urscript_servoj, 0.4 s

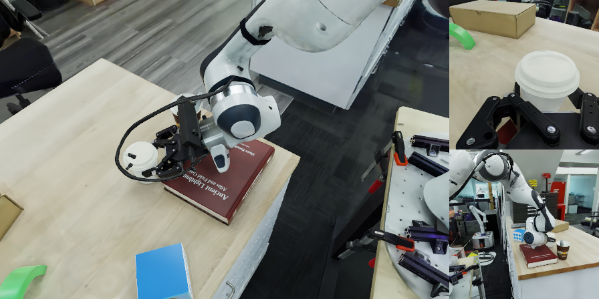R joints 6 44 6 -106 149 140 12, 724 213 62, 78 52 -36, 56 -83 1, 70. Camera 375 510 659, 24 -55 -80, -91 -40 0
servoj([0.1106, 0.7602, 0.1086, -1.8546, 2.5930, 2.4485, 0.2128])
rq_move(52)

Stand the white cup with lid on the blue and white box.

servoj([0.1083, 0.7067, 0.1197, -1.8622, 2.5829, 2.5037, 0.2565])
